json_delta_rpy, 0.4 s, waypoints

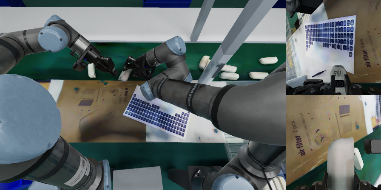R 529 71 142, 9 71 -70, 24 67 70, 39. L 496 130 177, -25 -67 -70, 25 66 -71, 18. Camera 88 -10 774, 43 0 -90, 0 -100 0

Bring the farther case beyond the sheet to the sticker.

{"right": {"rotation": {"roll": 0.0, "pitch": 0.0, "yaw": -0.1}, "grip": 0.00}, "left": {"position": {"x": -4.4, "y": -7.9, "z": -10.8}, "rotation": {"roll": 0.0, "pitch": 0.1, "yaw": 0.1}, "grip": 0.09}}
